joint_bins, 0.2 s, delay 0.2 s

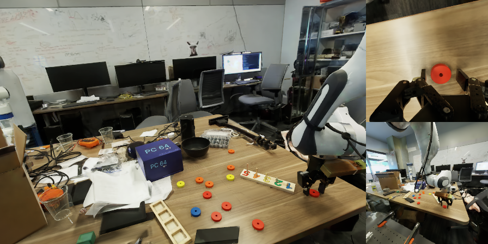R joints -15 37 -5 -123 8 161 -19, 517 -199 13, 0 0 -100, 16 99 0, 53. Camera 90 385 538, 92 -21 -33, -25 -96 -9

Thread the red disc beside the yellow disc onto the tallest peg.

128 128 128 128 128 128 128 0
